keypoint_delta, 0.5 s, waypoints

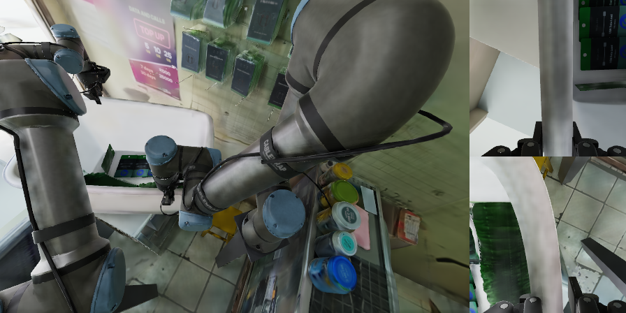R -124 673 273, 1 100 0, 5 0 -100, 25. L -581 666 754, 0 100 0, 5 0 -100, 25. Camera 663, 15 80 59, 98 -19 0

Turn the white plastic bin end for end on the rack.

R493500491502499475499499525 L507500504498499525501499475
